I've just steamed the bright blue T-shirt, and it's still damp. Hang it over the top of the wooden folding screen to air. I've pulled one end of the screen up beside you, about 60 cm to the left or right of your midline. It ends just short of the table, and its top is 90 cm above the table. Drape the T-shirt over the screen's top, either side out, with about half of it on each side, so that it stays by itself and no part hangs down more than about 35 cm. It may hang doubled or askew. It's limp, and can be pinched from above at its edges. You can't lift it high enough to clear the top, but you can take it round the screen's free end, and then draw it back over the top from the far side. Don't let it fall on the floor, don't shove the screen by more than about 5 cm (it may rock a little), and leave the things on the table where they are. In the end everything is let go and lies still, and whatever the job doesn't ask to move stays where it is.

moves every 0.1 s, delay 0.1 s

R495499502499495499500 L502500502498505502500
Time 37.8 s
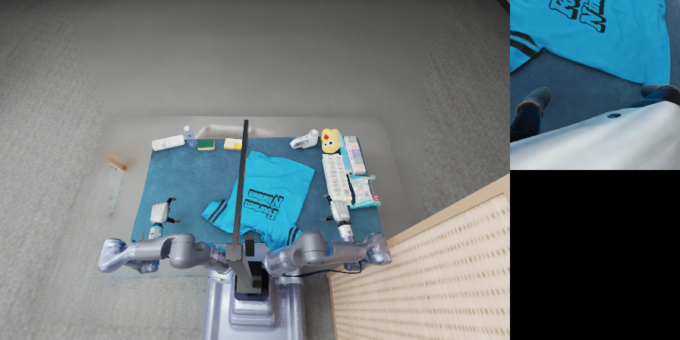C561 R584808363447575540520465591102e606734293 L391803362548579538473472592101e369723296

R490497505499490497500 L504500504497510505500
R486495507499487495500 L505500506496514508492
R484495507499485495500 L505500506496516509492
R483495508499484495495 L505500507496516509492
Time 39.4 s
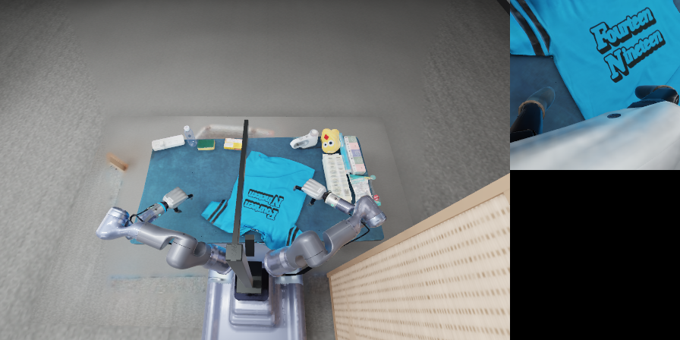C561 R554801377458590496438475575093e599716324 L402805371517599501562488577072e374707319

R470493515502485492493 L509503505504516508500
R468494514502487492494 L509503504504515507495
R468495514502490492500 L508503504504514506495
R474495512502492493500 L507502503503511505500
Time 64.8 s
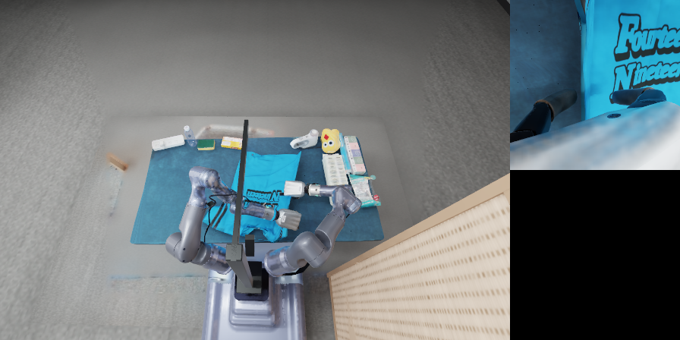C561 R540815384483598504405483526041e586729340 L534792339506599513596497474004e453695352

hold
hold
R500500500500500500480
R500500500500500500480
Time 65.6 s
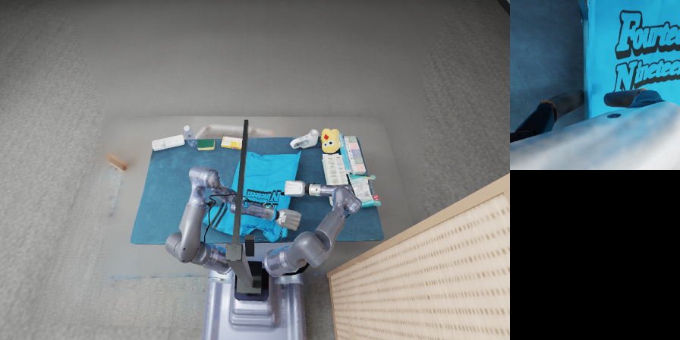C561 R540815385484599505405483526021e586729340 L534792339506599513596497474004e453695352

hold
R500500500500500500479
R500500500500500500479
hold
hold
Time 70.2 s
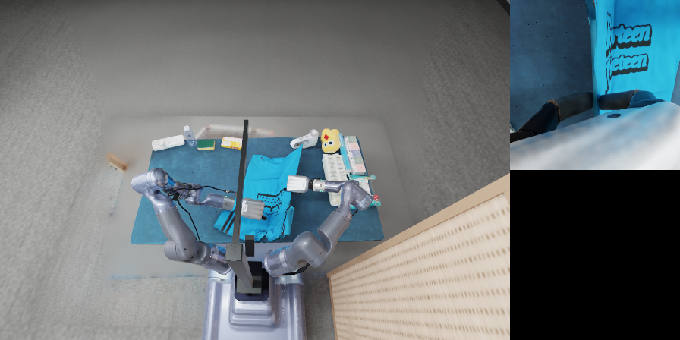C561 R542797383483598505406482527000e589710337 L493776345509599508598493480052e413679342

R501472498500501501500 L471497507500498499500
R503466499 L464498511500497499500
R502479500 L479499507
R502479500 L479499507500499500500
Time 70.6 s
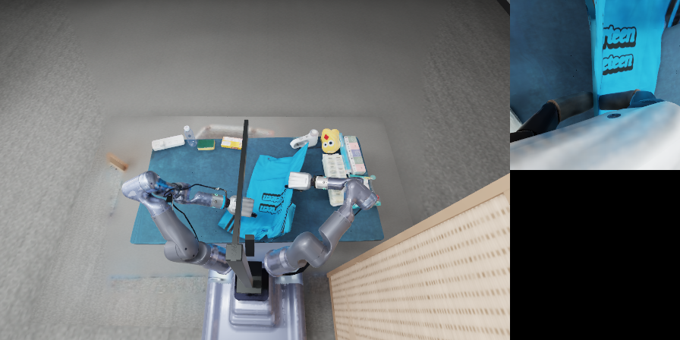C561 R542787382482598505406481528000e589702334 L482775348510599507598492483052e407678338

R502474498 L473499506499498499500
R502471499501501500500 L471500509
R502479499 L478499506
R502483500 L483499505500499500500
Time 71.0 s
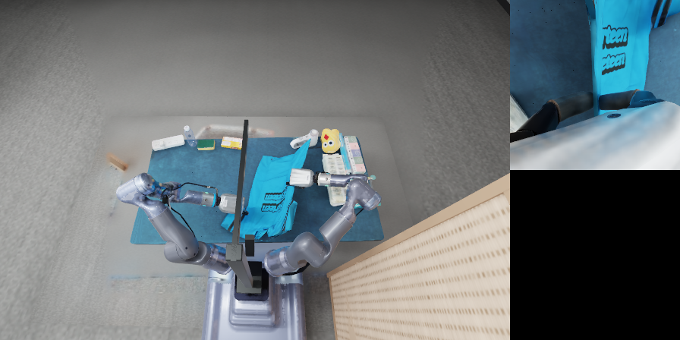C561 R543777381482598505406481529000e589695331 L473775350511599506598491485052e404678336

R501485500 L485499504
R501486499 L488499504500499500500
R501489499 L490500503
R500491499 L492500503
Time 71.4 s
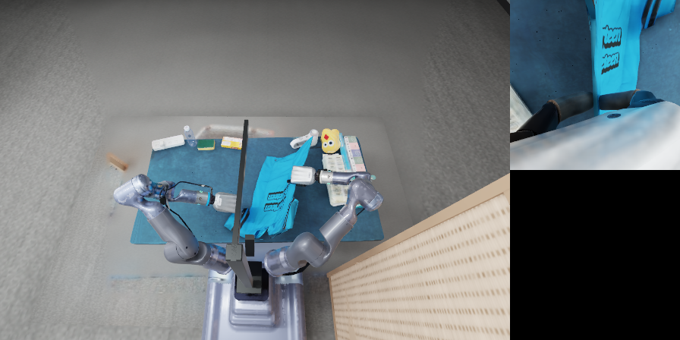C561 R544771381482598506406481529000e588691329 L467775352511599506599490486052e402678335

R500493499 L493500502500499500500
R500493499500500501500 L493500502
R500493500 L493500502
R501493500 L494499502
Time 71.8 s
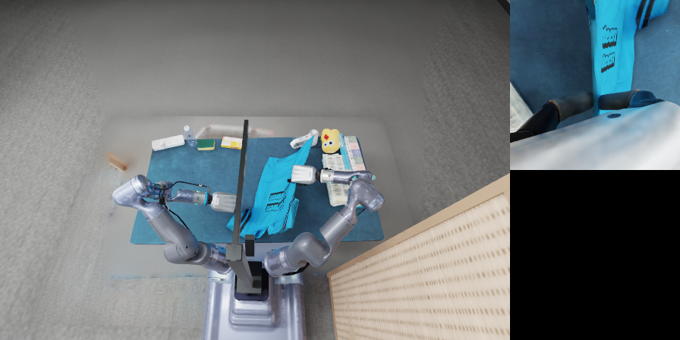C561 R543769381481598505406480529000e588689328 L465775352511599506599490487052e402678335

R501494501 L495499502
R500496501 L497500502
hold
hold
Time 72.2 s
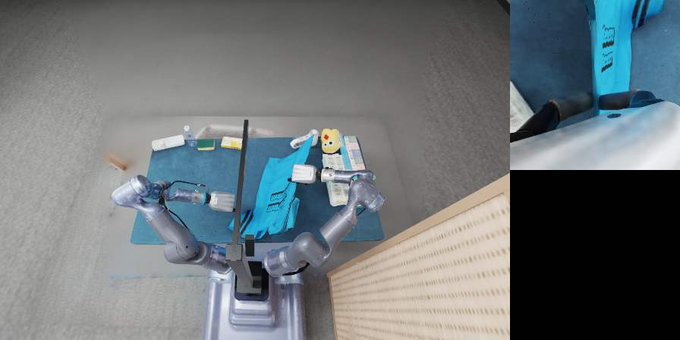C561 R544767381481598505407480530000e588688327 L463775353511599506599490487052e401678334

hold
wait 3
R496486500502502502500
R492471500504504504500
R491457503506505506500
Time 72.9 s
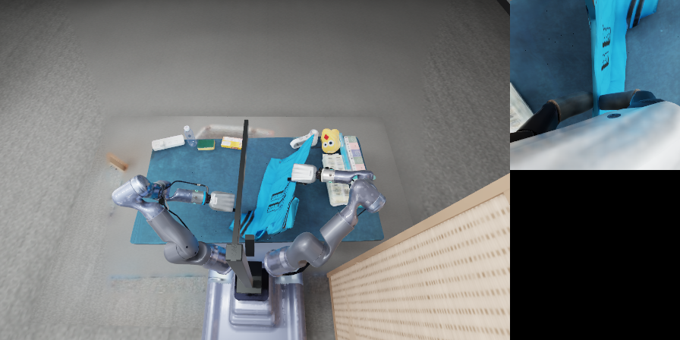C561 R542763380479598507407478531000e587686325 L463775353511599506599490487052e401678334

R491449504507506508500
R491442505508508509500
R493439505508510510500
R496438506508512510500
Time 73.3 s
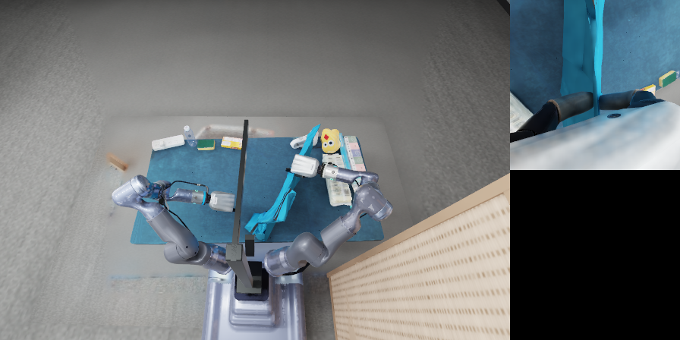C561 R538741382469593519414464536000e585676315 L463775353511599506599490487052e401678334

R497439506509513509500
R499439508510514509500
R501438509510515509500
R503441510510516509500
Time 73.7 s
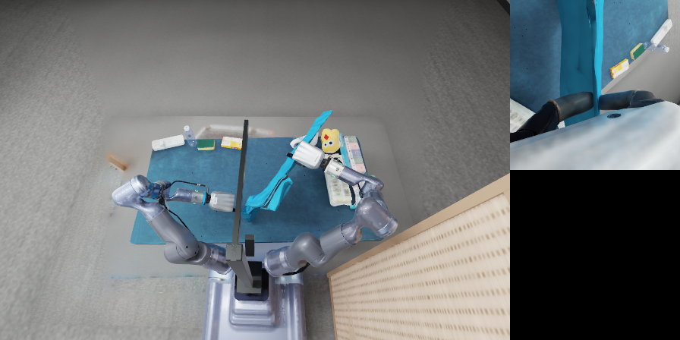C561 R536716384461584537428447545000e580667301 L463775353511599506599490487052e401678334

R503444510510517509500
R511450514510517509500
R519455517510517508500
R529462520510518508500
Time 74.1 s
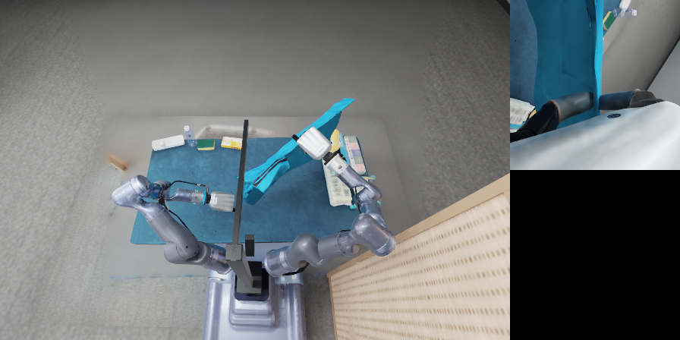C561 R539694389463572558447432551000e573663289 L463775353511599506599490487052e401678334

R532464521510518507500
R538468523509518507500
R540468524510518506500
R543471525509518505500
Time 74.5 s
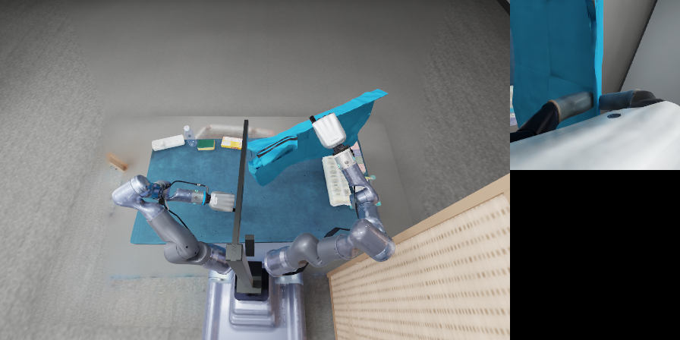C561 R554679398475559577468420551000e572662286 L463775353511599506599490487052e401678334

R545472524509518505500
R547472524509518505500
R548472523509518504500
R549472521509519503500
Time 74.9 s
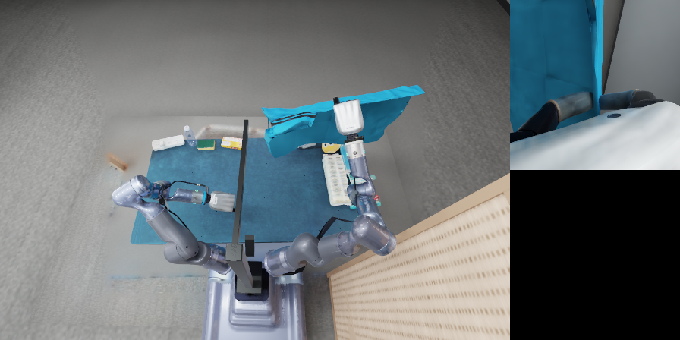C561 R573667407495547588485412545000e574663290 L463775353511599506599490487052e401678334

R548472520508519503500
R547470516507519502500
R547469513506519502500
R545465506505519502500
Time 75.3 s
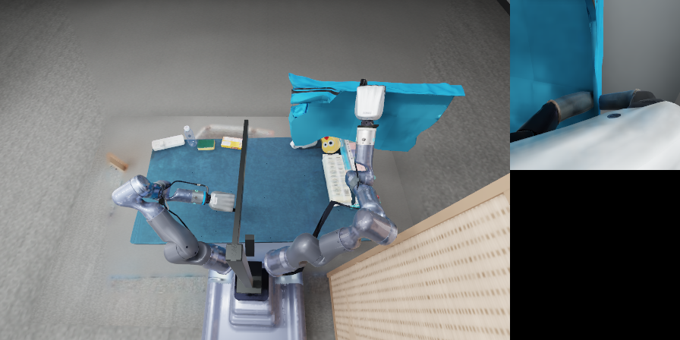C561 R594654414521536591498407537000e577665296 L463775353511599506599490487052e401678334

R543463501504518501500
R540459491504517501500
R538459484504516501500
R536458476504514501500
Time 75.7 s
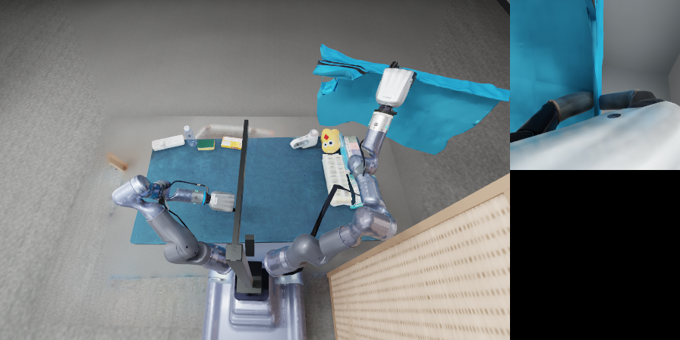C561 R613639412546531583508405531000e578665298 L463775353511599506599490487052e401678334

R536458472504513501500
R535460468503513501500
R533461465503513500500
R532463462503514500500
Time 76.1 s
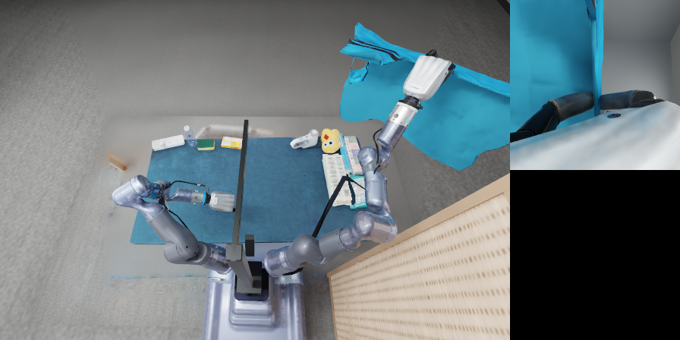C561 R628622400562528573514404525000e577665295 L463775353511599506599490487052e401678334

R533466460503515500500
R533471458502515501500
R533475456501517501500
R532481457502518501500
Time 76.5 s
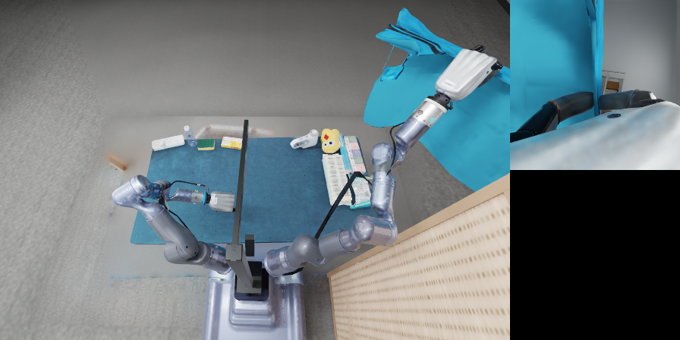C561 R642609382578526556519404519000e576664293 L463775353511599506599490487052e401678334

R532488459501519501500
R532494459500520502500
R531495457500520502500
R528495453500520502500
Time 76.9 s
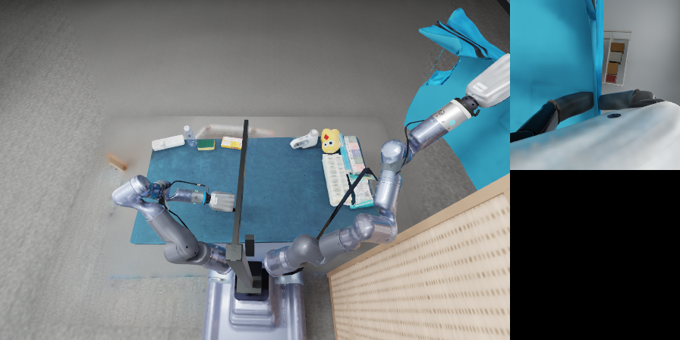C561 R655604363591527531524404512000e576665295 L463775353511599506599490487053e401678334

R525495450499520503500
R515491445500519502500
R505488443501516501500
R498482442500515501500
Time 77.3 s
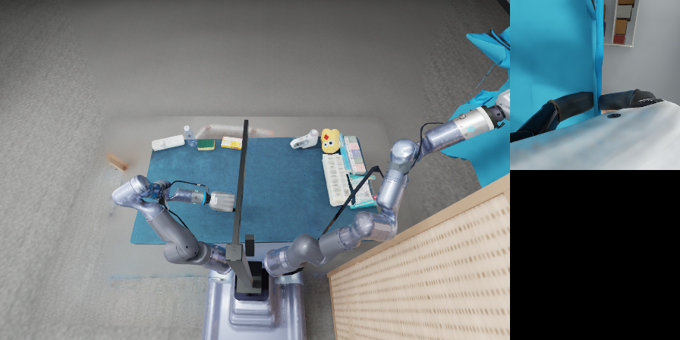C561 R663601341595530504530405506000e577665296 L463775353511599506599490487053e401678334

R496478440500515501500
R494480442500512500500
R493483442500510500500
R491488439501508499500
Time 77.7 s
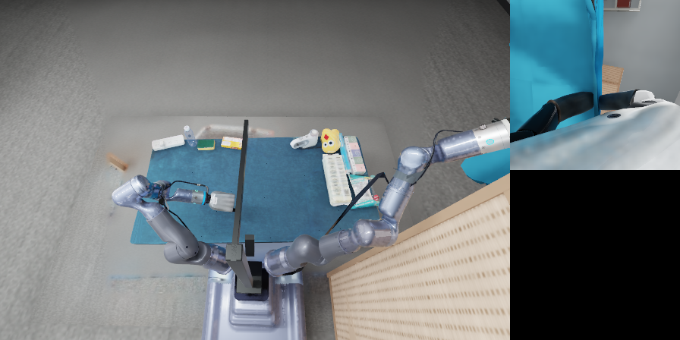C561 R661593317594531484532405501000e575664290 L463775353511599506599490487053e401678334

R489492440501506498500
R486494437500505499500
R484495437501503499500
R481496439501500498500
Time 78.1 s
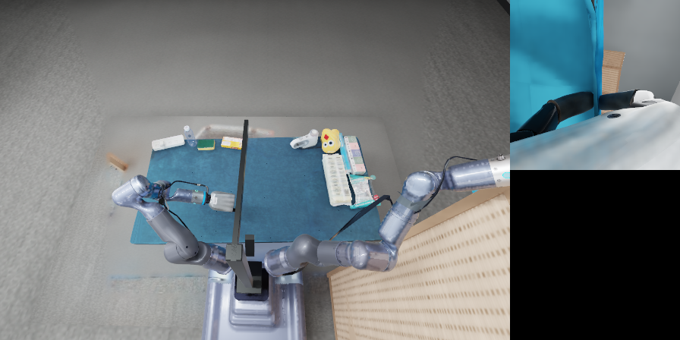C561 R656590292593530477530405497000e569664275 L463775353511599506599490487053e401678334

R478498441501497499500
R477499447501495499500
R476500455502493499500
R479500467501493499500
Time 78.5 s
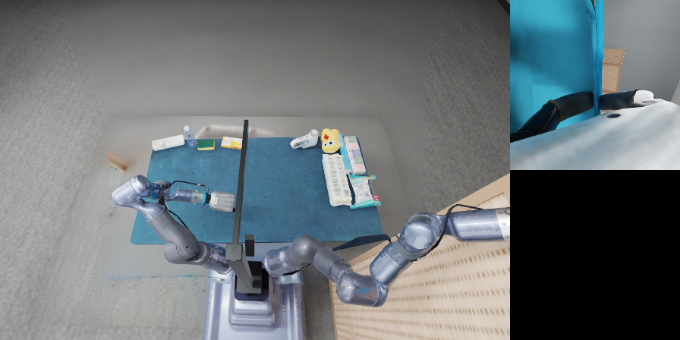C561 R647590269594530482530405497000e560668258 L463775353511599506599490487053e401678334

R481499473501493499500
R489499488500496499500
R496498496
R499498502
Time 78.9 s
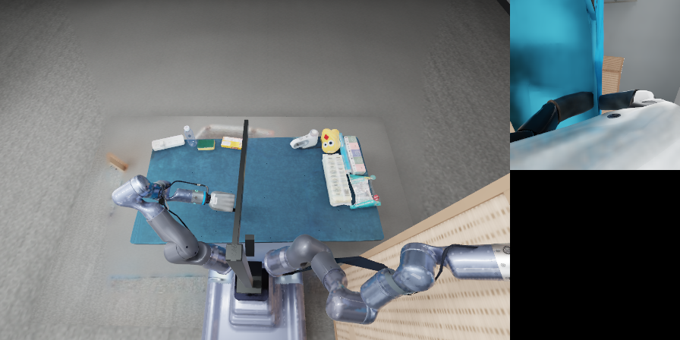C561 R641591260595530489530405497000e555673250 L463775353511599506599490487053e401678334

R499498501
R499498501
R499498501
hold
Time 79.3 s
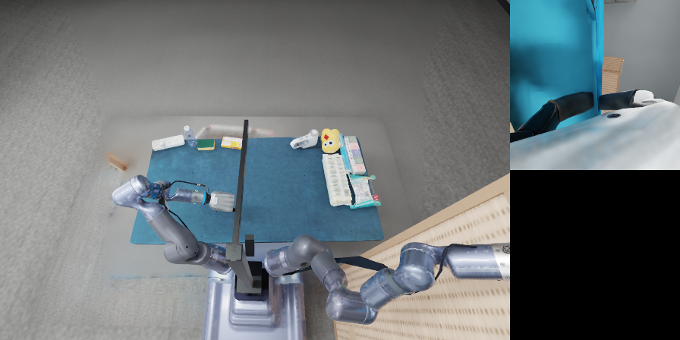C561 R641591260595529489529404498000e555673250 L463775353511599506599490487053e401678334

hold
hold
hold
hold
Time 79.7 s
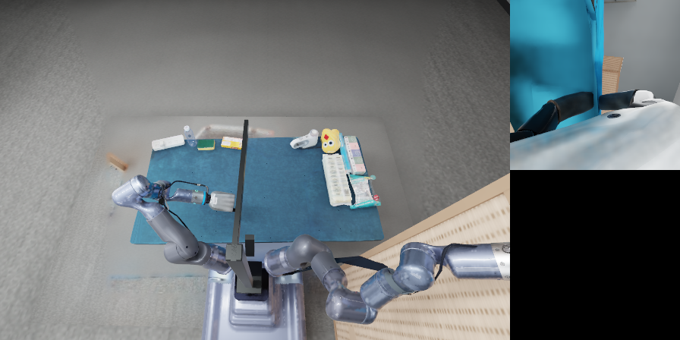C561 R641590260595529488529404498000e555673250 L463775353511599506599490487053e401678334

hold
hold
hold
hold
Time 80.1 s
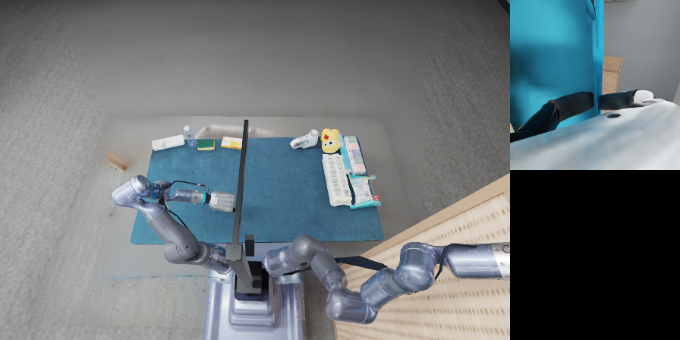C561 R641590260595529488529404498000e555673250 L463775353511599506599490487053e401678334

hold
hold
hold
hold
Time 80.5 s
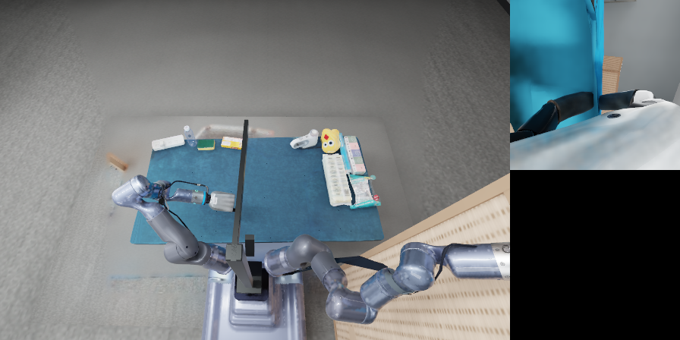C561 R641590260595529488529404498000e555673250 L463775353511599506599490487053e401678334

hold
hold
hold
hold
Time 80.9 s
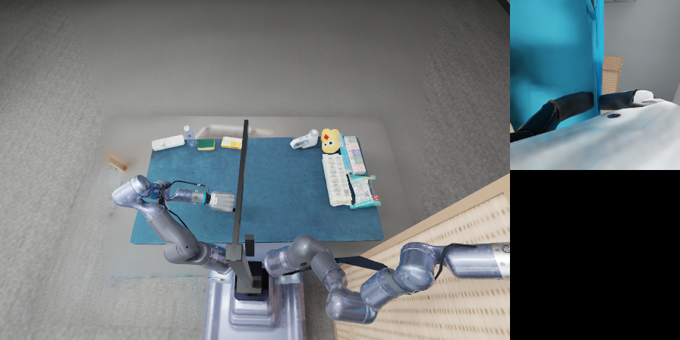C561 R641590260595529488529404498000e555673250 L463775353511599506599490487053e401678334

hold
hold
hold
hold
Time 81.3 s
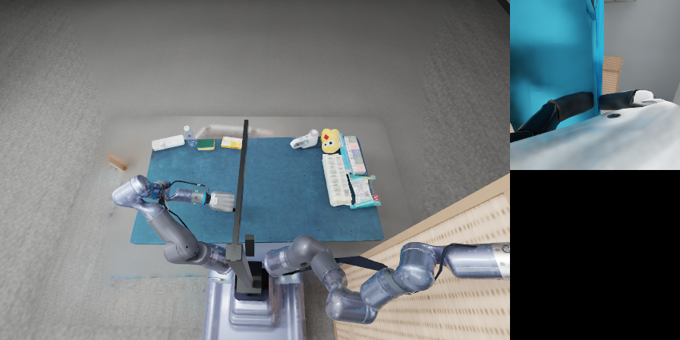C561 R641590260595529488529404498000e555673250 L463775353511599506599490487053e401678334

hold
hold
hold
hold
R490502498
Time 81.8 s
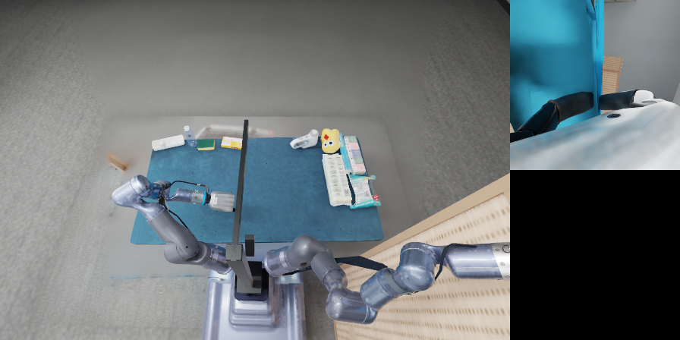C561 R641590260595529488529404498000e554673250 L463775353511599506599490487053e401678334

R479505496499499500500
R471508493499498500500
R468509491499497500500
R465508493499497500500
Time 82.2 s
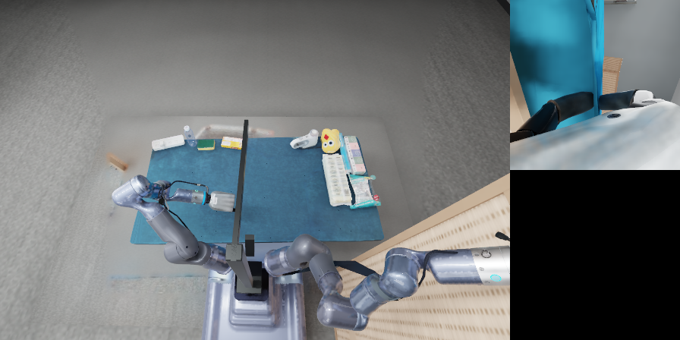C561 R632592259595529489529404501000e549676246 L463775353511599506599490487053e401678334

R465509494500496500500
R465508496500495499500
R465508496501494499500
R464508497500495499500
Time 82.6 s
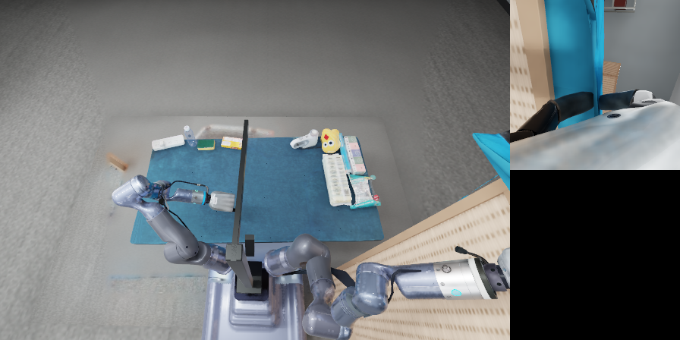C561 R617595258596527494528404504000e541681241 L463775353511599506599490487053e401678334

R464508498500495499500
R465510498501494499500
R466513498501494499500
R471521499501495499500
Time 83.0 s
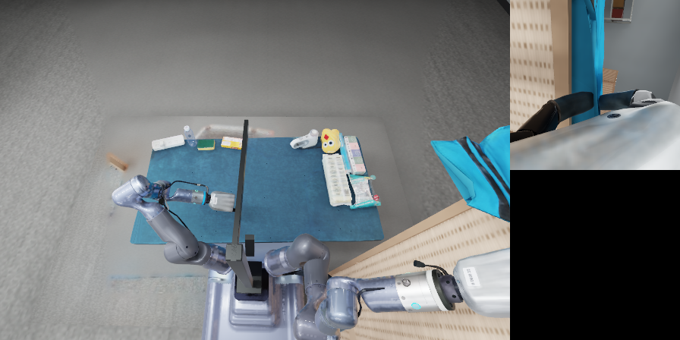C561 R603598257597526501525404506000e536688238 L463775353511599506599490487053e401678334

R476528499501495500500
R482532497501496500500
R484533497
R490536499
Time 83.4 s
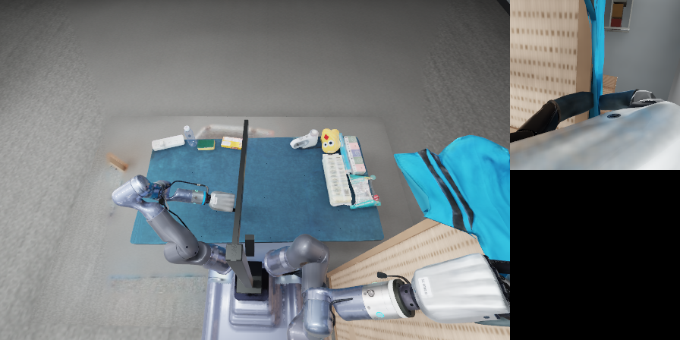C561 R593609257597524506524403507000e533698233 L463775353511599506599490487053e401678334

R494537499500498500500
R501538498500499501500
R505538498501500502500
R509535500501502503500
